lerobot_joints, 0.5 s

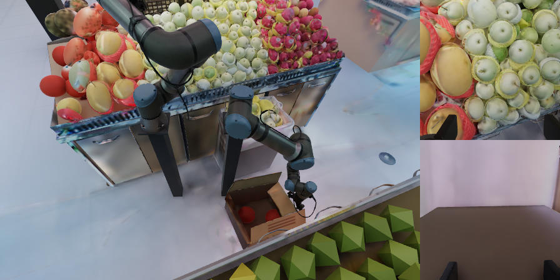R joints -190 -212 -45 -20 87 -33, -236 -729 338, -4 9 -100, -92 -39 1, 87. L joints -45 -53 -110 -86 72 41, 367 296 1469, 47 1 -88, 1 -100 0, 88. Camera -745 -70 1891, 59 -1 -80, -1 -100 0
{"right_j1.pos": -190.0, "right_j2.pos": -211.5, "right_j3.pos": -45.2, "right_j4.pos": -19.5, "right_j5.pos": 86.7, "right_j6.pos": -32.9, "right_grip.pos": 100, "left_j1.pos": -45.1, "left_j2.pos": -53.3, "left_j3.pos": -109.9, "left_j4.pos": -86.4, "left_j5.pos": 72.4, "left_j6.pos": 40.6, "left_grip.pos": 100}

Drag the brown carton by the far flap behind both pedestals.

{"right_j1.pos": -190.6, "right_j2.pos": -211.6, "right_j3.pos": -46.5, "right_j4.pos": -19.5, "right_j5.pos": 86.0, "right_j6.pos": -32.9, "right_grip.pos": 100, "left_j1.pos": -45.1, "left_j2.pos": -53.3, "left_j3.pos": -109.9, "left_j4.pos": -86.4, "left_j5.pos": 72.4, "left_j6.pos": 40.6, "left_grip.pos": 100}
